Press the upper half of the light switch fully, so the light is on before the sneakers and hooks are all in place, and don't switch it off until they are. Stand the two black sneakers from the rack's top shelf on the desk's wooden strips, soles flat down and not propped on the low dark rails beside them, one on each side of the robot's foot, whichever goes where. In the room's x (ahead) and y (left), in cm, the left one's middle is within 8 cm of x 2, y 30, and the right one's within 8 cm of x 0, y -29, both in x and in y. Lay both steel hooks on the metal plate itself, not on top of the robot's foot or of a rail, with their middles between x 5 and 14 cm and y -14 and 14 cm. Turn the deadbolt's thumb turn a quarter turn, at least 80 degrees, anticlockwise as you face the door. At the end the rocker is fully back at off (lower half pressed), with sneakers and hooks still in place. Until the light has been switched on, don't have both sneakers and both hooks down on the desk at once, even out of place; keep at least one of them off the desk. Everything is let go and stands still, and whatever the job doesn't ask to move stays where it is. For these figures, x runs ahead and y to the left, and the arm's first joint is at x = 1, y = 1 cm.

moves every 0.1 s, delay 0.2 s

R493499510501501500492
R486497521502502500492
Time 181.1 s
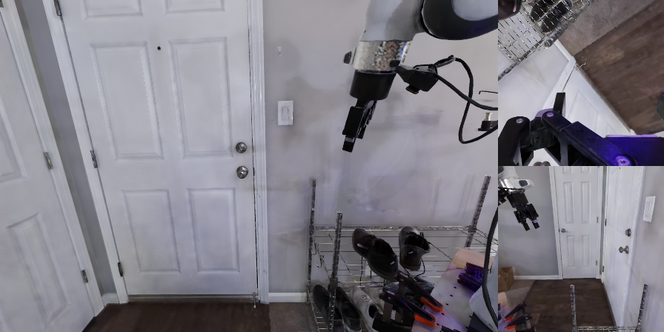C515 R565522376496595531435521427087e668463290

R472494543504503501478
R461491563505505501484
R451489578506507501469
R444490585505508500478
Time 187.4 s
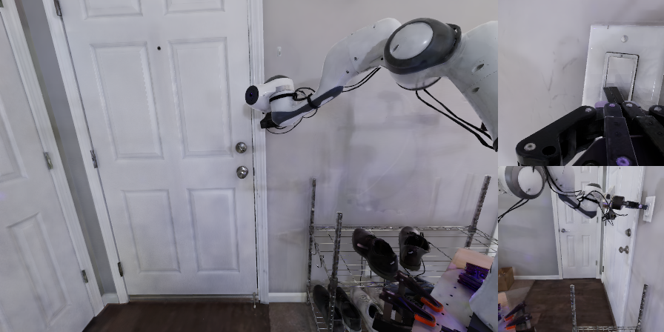C515 R551497520553517583415510552000e602472381

R501501502
R501501502
R501501502
R501501502
R501501502
R501501502
R501501502
R501501502
R501501502
R501501503
R501501504
R501501505
R501501507
R501501507
R501501507
R501501507
R501501507
R501501507
R501501507
R501501507
R501501507
R501501507
R501501507
R501501507
R501501507
R501501507
R501501497
R500500488
R491497471
R481494455
R465499442500497499500
R456505434500496496500
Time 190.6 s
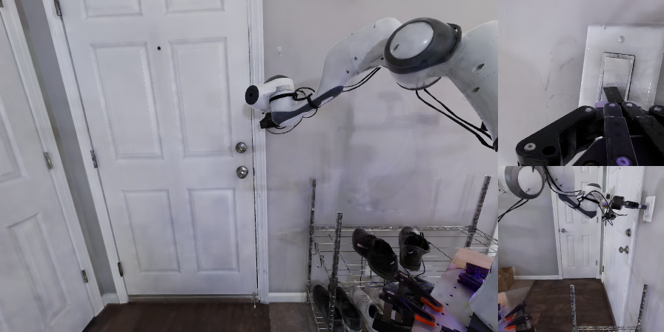C515 R549497519551517584414511550000e602471381

R451526444501493491514
R449543458501489487509
R449555473503486484512
R449561484504484483500
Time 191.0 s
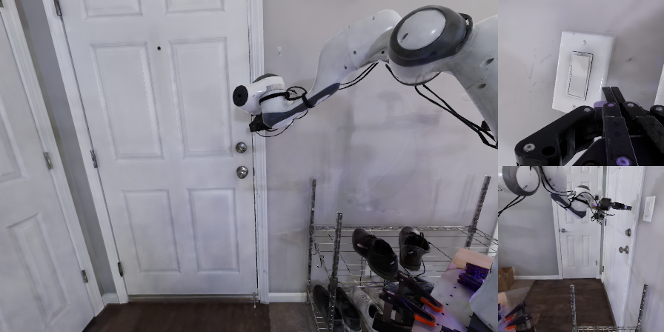C515 R534499507545516588411514543002e599469376

R445564490504482482509
R442564493503481483506
R441561493503481483510
R441557493503482483506
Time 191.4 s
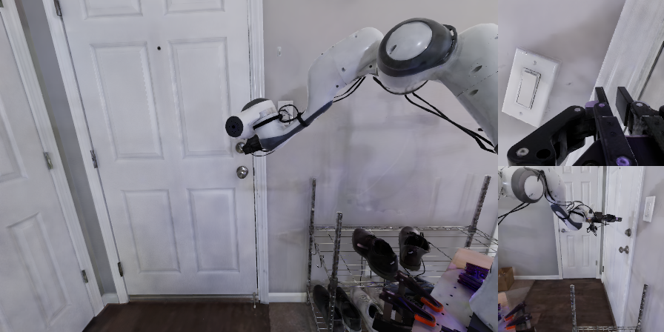C515 R514519501529507595409533525018e592475377

R447547495502484485508
R452539497502487487500
R463526498502490491500
R472517499502493493500
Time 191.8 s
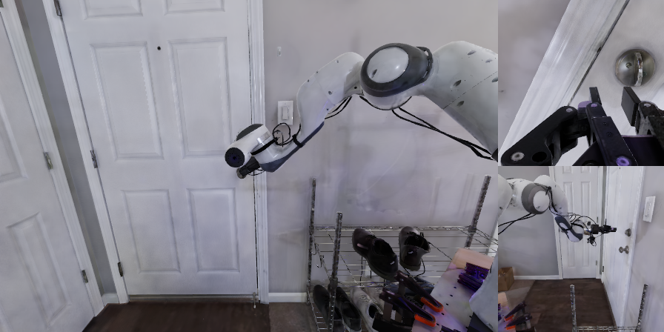C515 R498538499511502599413548508028e586484380

R482507500502496496500
R490501500501498498500
R494497500
R496496499
